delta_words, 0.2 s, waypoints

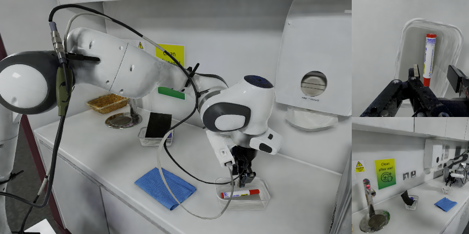R 186 485 572, -1 99 16, -16 -16 97, 46. Camera 584, -1 42 91, 100 2 0

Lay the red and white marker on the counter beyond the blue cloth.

R right 11 down 3 near 1 cw 2 tipleft 1 close 1
